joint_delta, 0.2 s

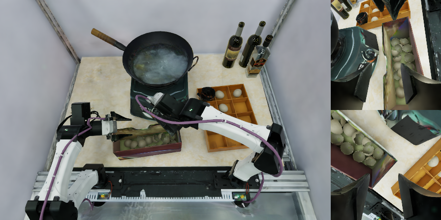R joints 61 87 82 -57 15 7, 204 -29 188, 43 28 -86, 73 -67 15, 53. L joints 0 48 42 -48 72 72, 178 153 211, 17 -95 -25, -95 -9 -31, 57. Camera -154 -25 959, 48 3 -88, 0 -100 -4

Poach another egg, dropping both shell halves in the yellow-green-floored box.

R415461457481440416499 L489575563550516472501
